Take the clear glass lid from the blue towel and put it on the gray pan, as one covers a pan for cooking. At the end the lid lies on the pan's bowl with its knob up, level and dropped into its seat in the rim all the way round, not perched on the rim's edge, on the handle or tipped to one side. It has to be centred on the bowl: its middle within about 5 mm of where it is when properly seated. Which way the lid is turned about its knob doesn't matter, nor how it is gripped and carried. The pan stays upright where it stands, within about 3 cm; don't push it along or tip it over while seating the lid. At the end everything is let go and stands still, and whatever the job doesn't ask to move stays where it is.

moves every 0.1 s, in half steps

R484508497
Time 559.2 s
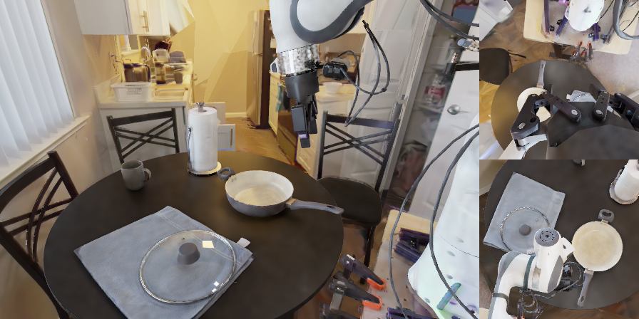C525 R546562401523597494458504409087e623459339

R468516495501500502500
R434532490501500504500
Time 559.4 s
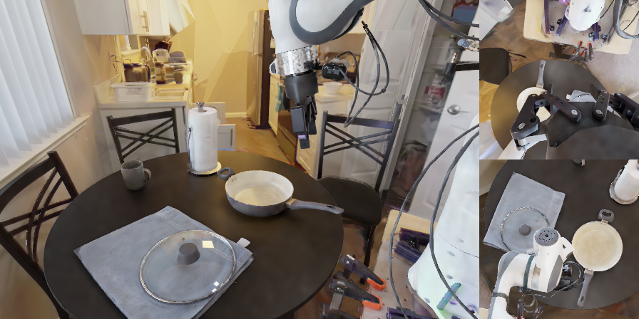C525 R545562401523597494458504409087e623459340

R405546487503500507500
R368566479502502510500
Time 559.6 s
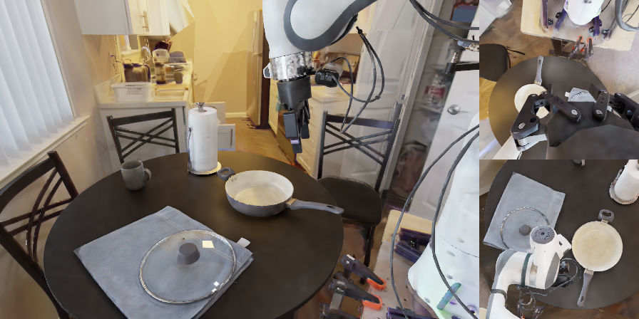C525 R539566400521598495459504409087e619458342

R344578477502502510500
R329590477500504513500
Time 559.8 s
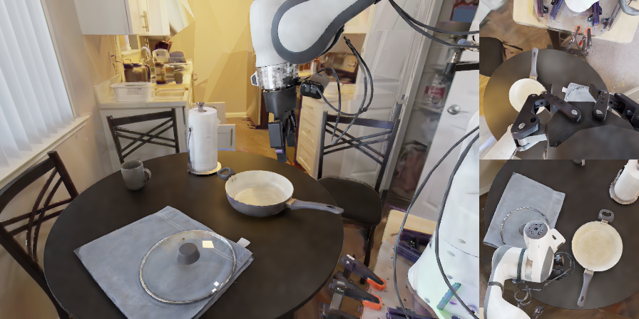C525 R529571398517598497460504409087e613458345

R321598478500504513500
R321604480500504513500
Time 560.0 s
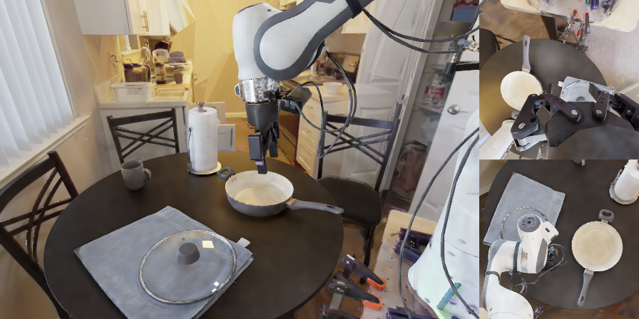C525 R520576397515599498460504409087e606458348

R324608481500504513500
R326612480500504513500
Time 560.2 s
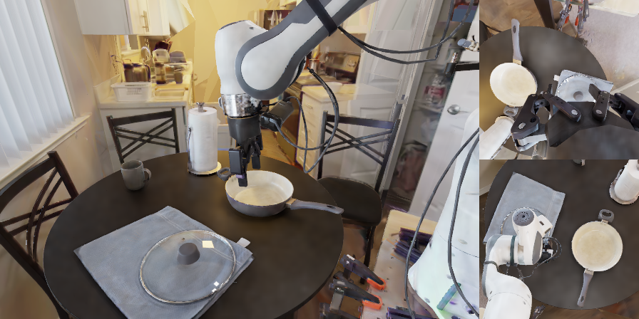C525 R509584395511599499460503409087e596459353

R328616479499504513500
R333624482500504513500
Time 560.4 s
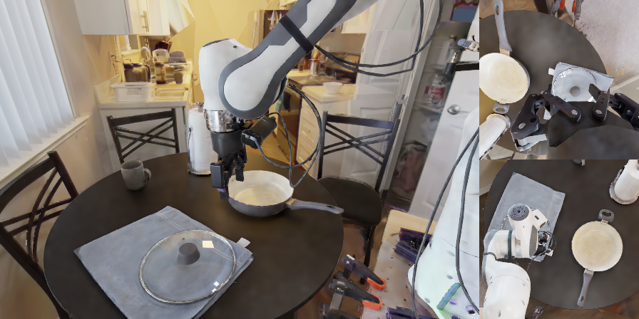C525 R497592393508600499460502409087e586462357

R336630485500504513500
R350632488502504510500
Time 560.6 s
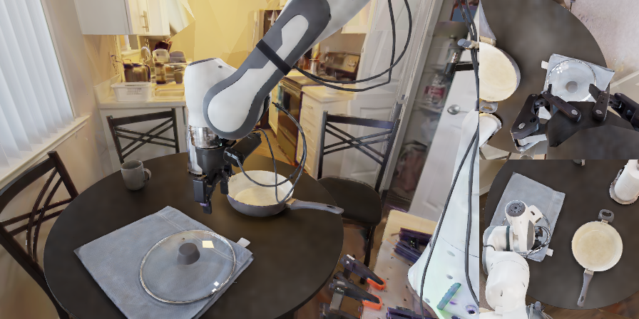C525 R484603390504600499459500409087e574468362

R364632491503504507500
R388618497502502506500
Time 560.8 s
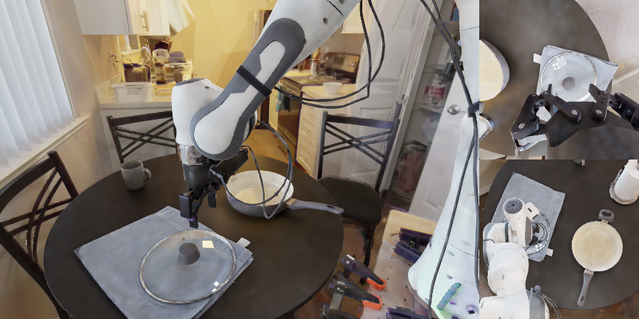C525 R476612389502600498459499409087e565475364

R406602501
R429572505
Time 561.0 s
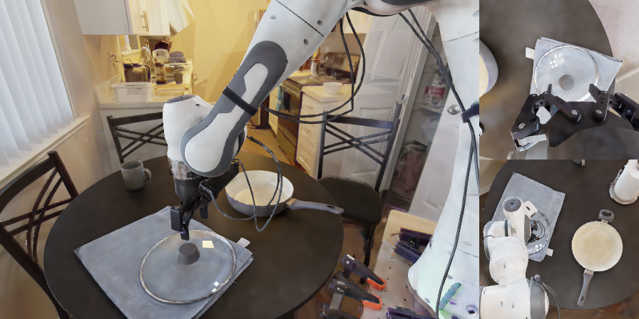C525 R471620388502600498459499409087e559480366

R446548510
R463524510
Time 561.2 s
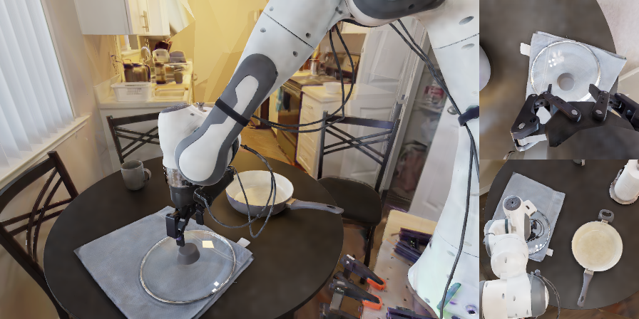C525 R468624388502600498459498409087e555484367

R474508510
R480500510505502502500
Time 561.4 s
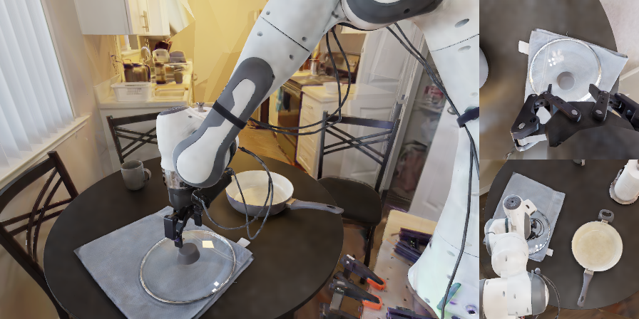C525 R467625388501600498459498409087e554485368

R484498508
R486498508
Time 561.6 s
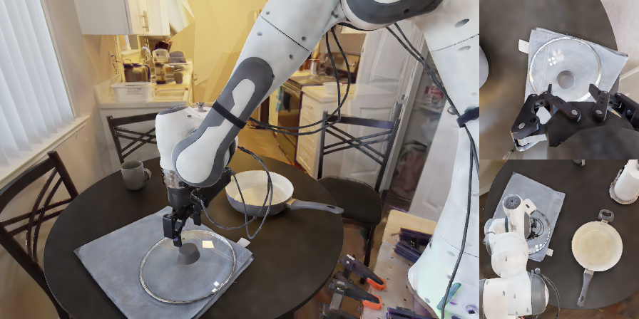C525 R466624388501600498458499409087e554485368

R489500506
R493502505
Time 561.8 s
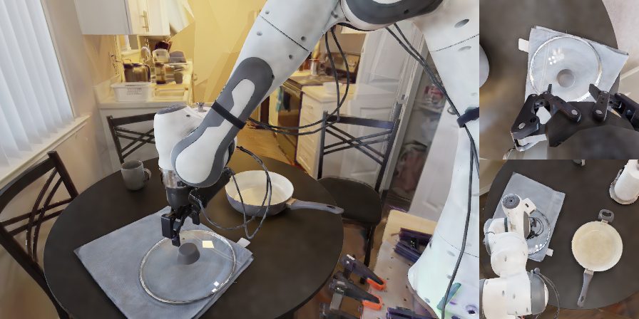C525 R466624389501600499458500409087e554485367

R497504503
R499504503
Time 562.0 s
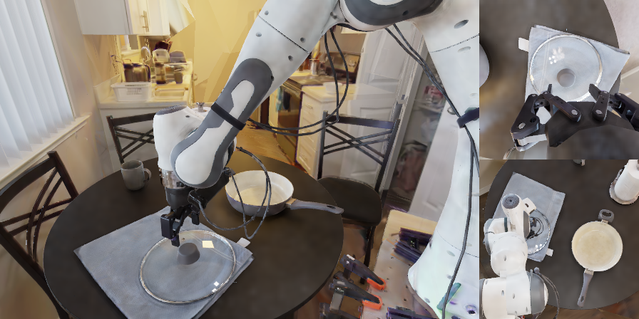C525 R465625389501600500458500409087e554485367

hold
hold
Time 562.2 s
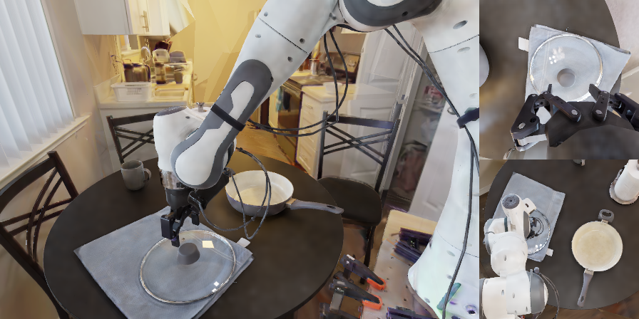C525 R465625389501600500458500409087e554485367

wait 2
R502524499
R502544499
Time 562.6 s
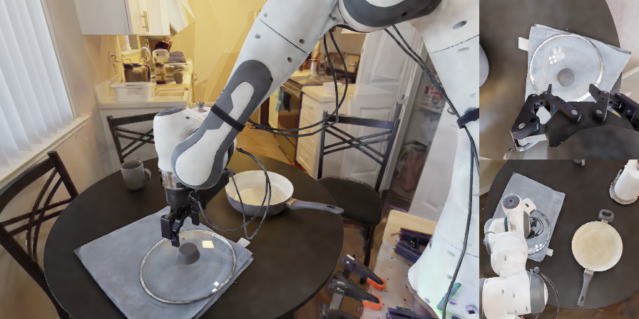C525 R465626389500600500458500409087e553486367

R502548499
R502552499
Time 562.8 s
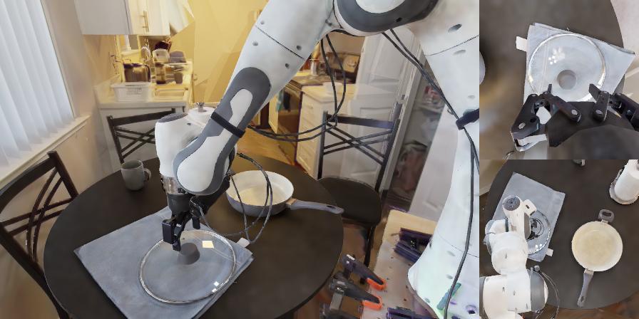C525 R466630389501600500458500409087e552488368

R500548500
R498540501
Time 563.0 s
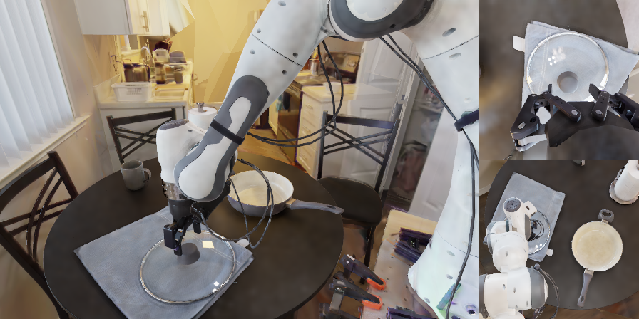C525 R466633389501600500458500409087e550490368

R496534501
R496528501
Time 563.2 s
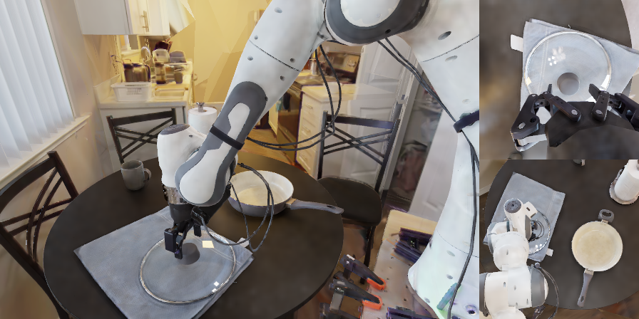C525 R466636389501600500458500409087e549491369

R496518501
R496516501
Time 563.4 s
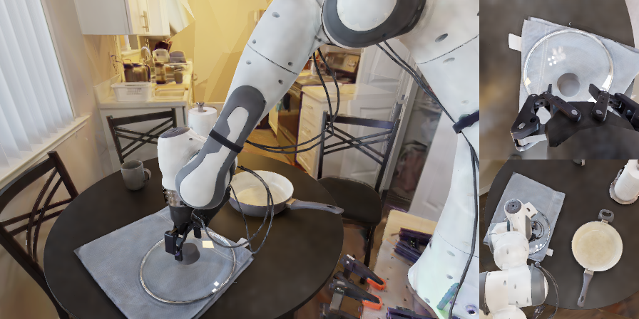C525 R466637389501600500458500409087e548492369

R496516501
R498518501
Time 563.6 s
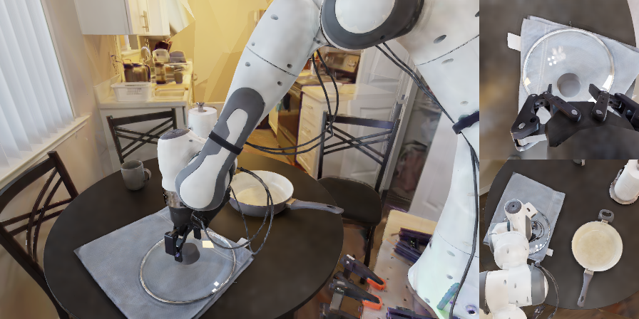C525 R466638389501600500458500409087e548493369

R498520501
R498516501
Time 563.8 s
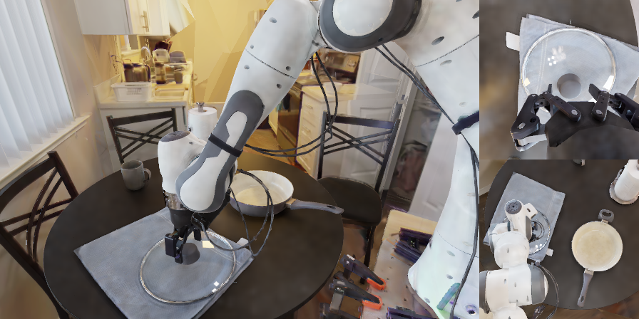C525 R466639389501600500458500409087e548493369

R498510501
R498504501
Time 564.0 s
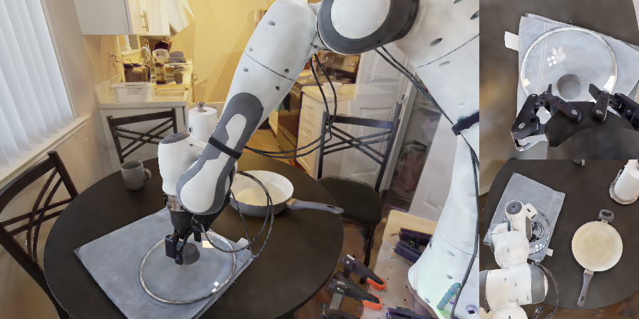C525 R466640389501600500458500409087e547494369

hold
hold
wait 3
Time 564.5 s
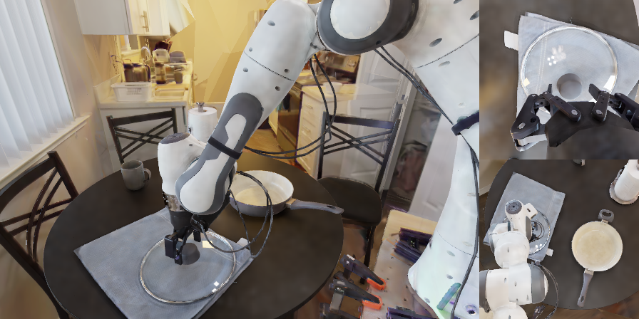C525 R465640389500600500458500409087e547494369

R502500499500500500460
R502500499500500500460
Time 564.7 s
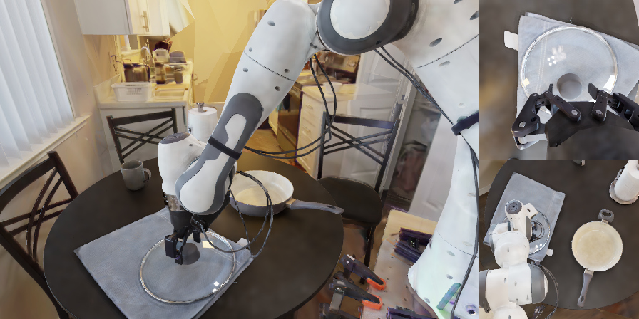C525 R465640389500600500458500409079e547494369

R502500499500500500460
R502500499500500500460
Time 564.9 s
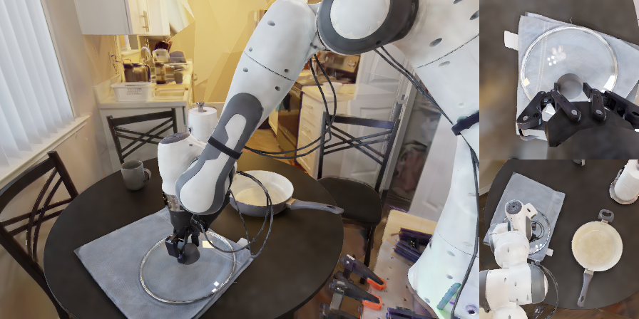C525 R465640389500600500458500409060e547494369

R503500501500500500460
R502500499500500500460
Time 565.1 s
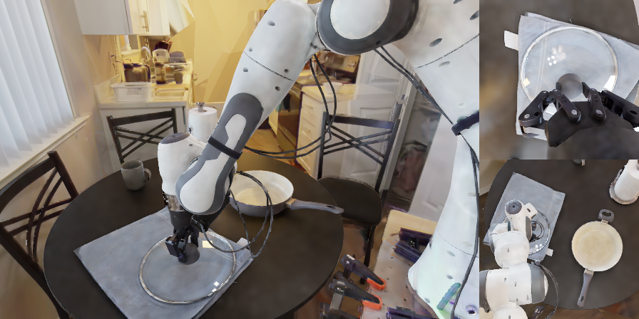C525 R465640389500600500458500409056e547494369

R502500499500500500460
R502500499500500500460
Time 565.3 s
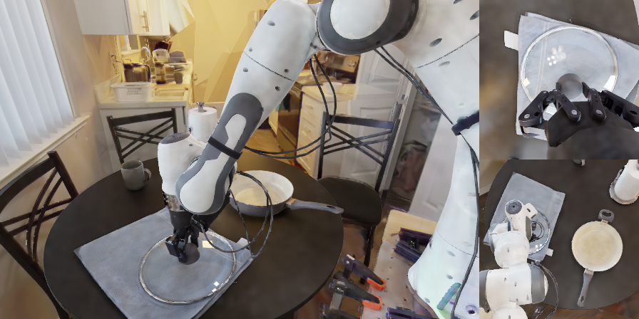C525 R465640389500600500458500409056e547494369

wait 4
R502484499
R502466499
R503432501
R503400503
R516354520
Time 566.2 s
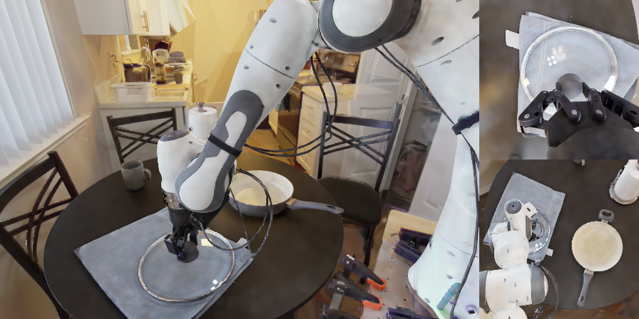C525 R464637390499600501458500409053e548492369

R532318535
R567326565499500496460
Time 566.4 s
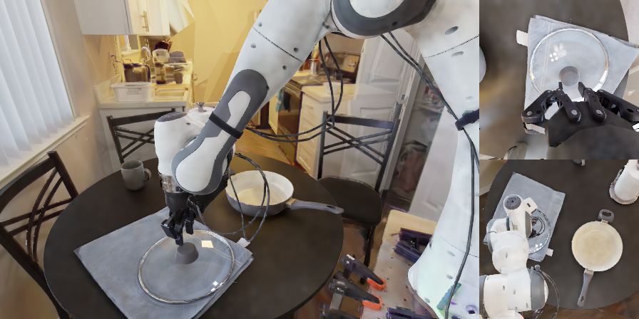C525 R463625393498600502457501410039e553486368

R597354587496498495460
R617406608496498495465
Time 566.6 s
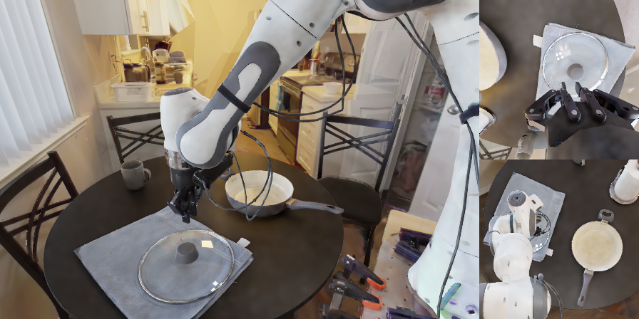C525 R468614401498600504456502410024e560480368

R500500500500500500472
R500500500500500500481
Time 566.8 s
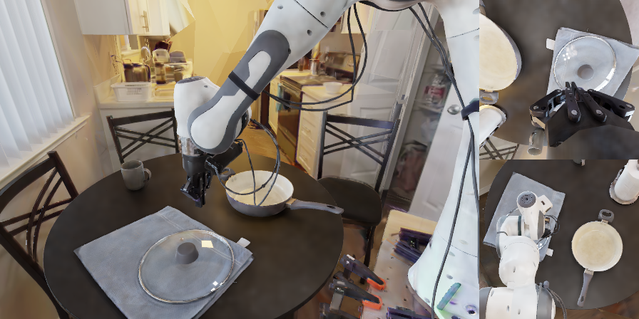C525 R473611408498600504455503411009e563477369

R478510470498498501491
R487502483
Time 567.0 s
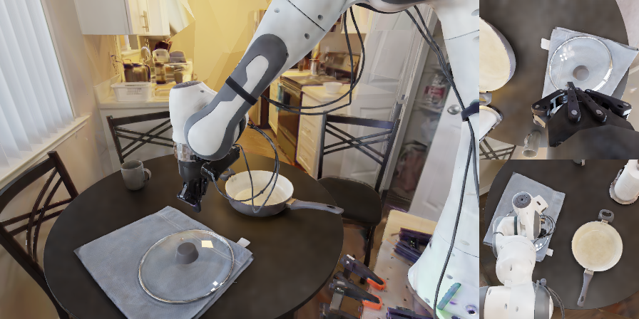C525 R471613403498600504456503410000e562478368

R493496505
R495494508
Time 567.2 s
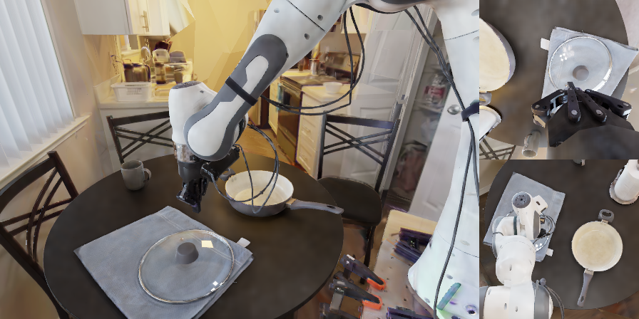C525 R471613403498600504456503410000e562478368

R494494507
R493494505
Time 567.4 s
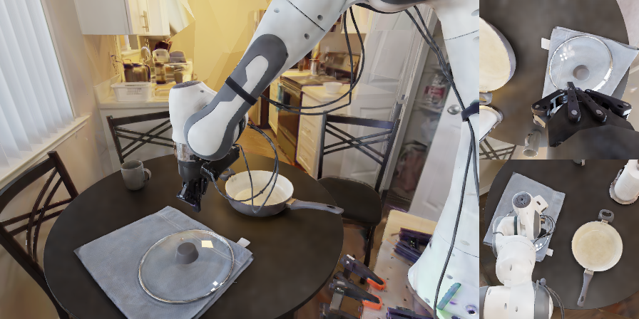C525 R471613403498600504456503410000e562478368

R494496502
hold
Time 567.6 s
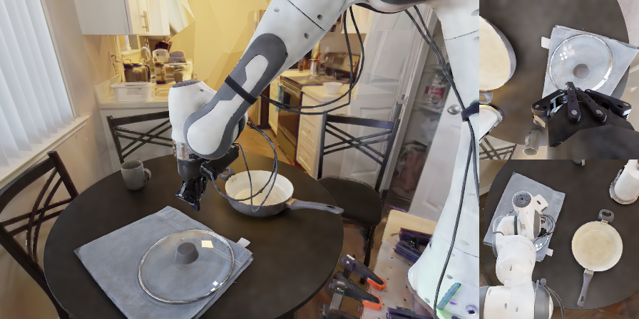C525 R470612404498600505456503410000e562478368

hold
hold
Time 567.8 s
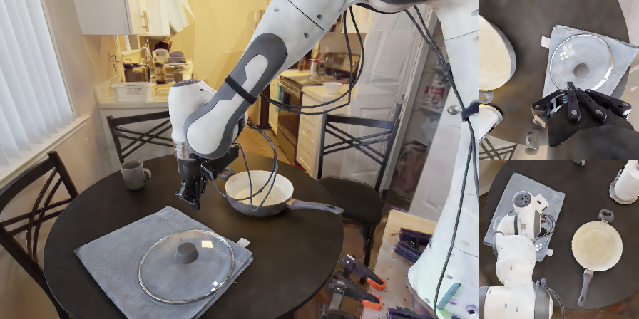C525 R470612404498600504456503410000e562478368

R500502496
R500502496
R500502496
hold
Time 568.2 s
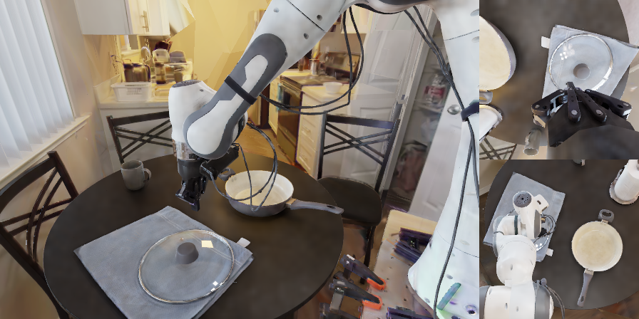C525 R470612404498600504456503410000e562478369

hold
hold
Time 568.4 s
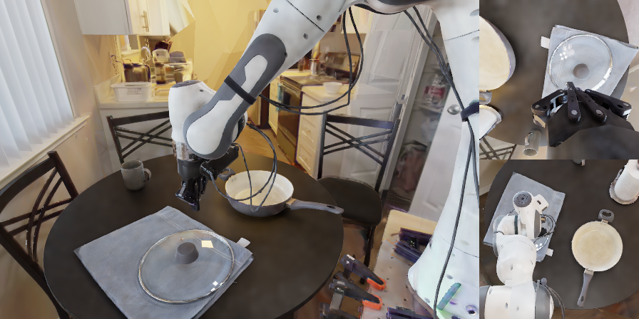C525 R470613404498600504456502410000e562478369

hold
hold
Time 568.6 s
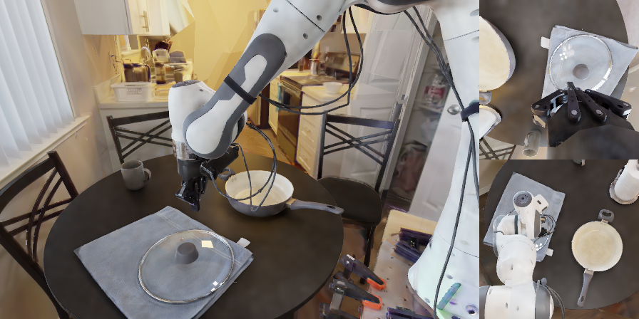C525 R470613404498600504456502410000e562478369

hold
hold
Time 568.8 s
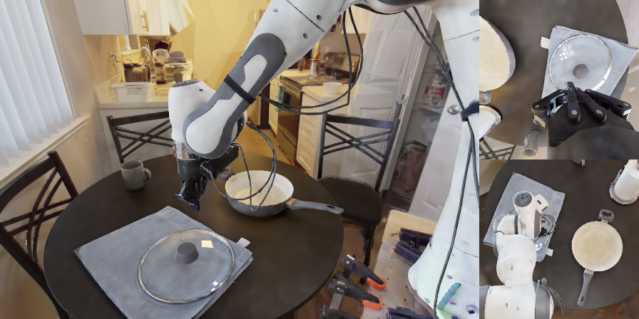C525 R470613404498600503456502410000e562478369

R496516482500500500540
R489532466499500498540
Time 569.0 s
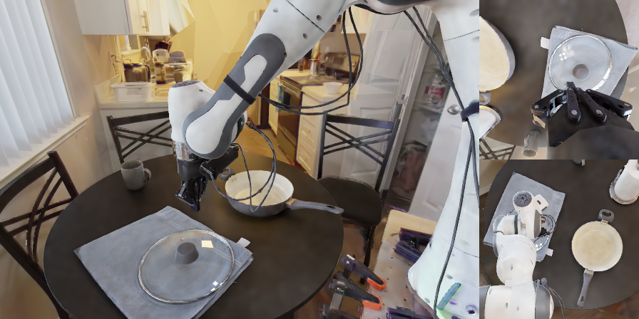C525 R470613403498600503456502410008e561479369

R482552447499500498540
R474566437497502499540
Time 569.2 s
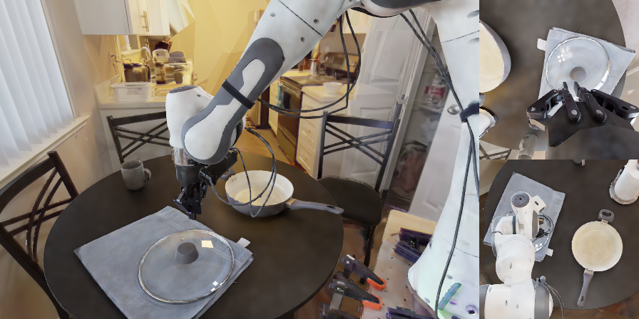C525 R470616399500600502458502409026e560480369

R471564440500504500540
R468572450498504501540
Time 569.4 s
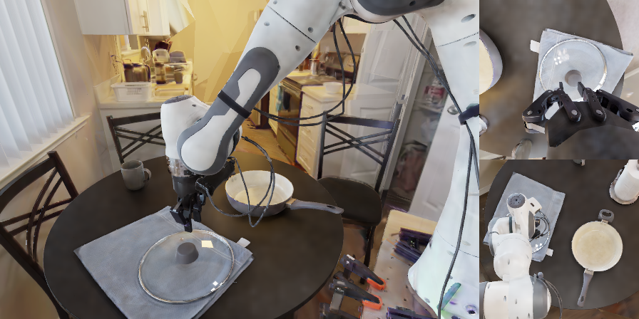C525 R469621394502600500458501409045e557483368

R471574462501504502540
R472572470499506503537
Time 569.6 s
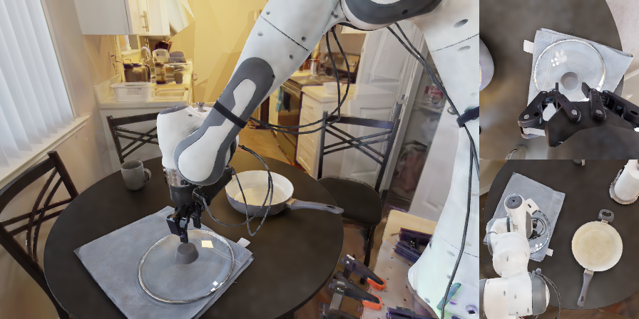C525 R468625391502600499459501409058e555485368

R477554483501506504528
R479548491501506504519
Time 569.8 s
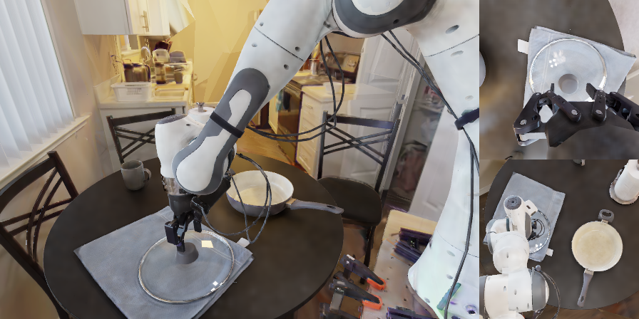C525 R467630389503600498458500409081e552488369

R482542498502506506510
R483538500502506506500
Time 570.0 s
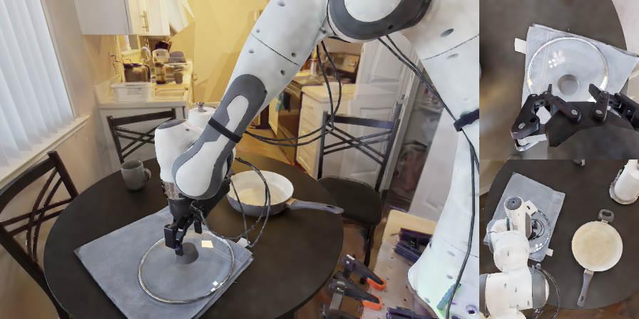C525 R467633389504600498458500409087e550490369

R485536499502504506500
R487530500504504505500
